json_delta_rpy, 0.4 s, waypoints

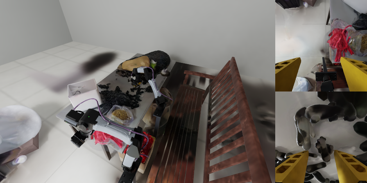R 410 -582 14, 9 -4 -99, -32 -95 1, 57. L 274 351 309, 44 -2 -90, -3 -100 1, 93. Camera -168 540 950, 35 -68 -64, -89 -45 0

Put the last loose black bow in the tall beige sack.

{"right": {"position": {"x": -11.8, "y": -7.9, "z": 77.2}, "rotation": {"roll": -0.7, "pitch": -0.5, "yaw": -0.2}, "grip": 0.56}, "left": {"position": {"x": -0.1, "y": -0.2, "z": 0.2}}}
